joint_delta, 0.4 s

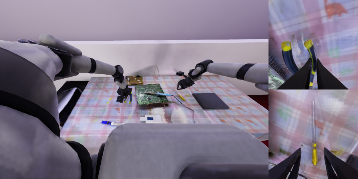R joints -62 56 -66 -79 64 53 -16, 525 -335 88, 23 10 -97, 40 -92 0, 46. L joints -79 32 -96 -78 -53 -48 -30, 447 135 50, 1 0 -100, 24 97 0, 11. Torso joints 260. Base. Camera 60 60 547, 69 1 -72, 1 -100 0

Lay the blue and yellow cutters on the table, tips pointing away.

R500500500500500500500501 L474632451435435503577489 B500500500
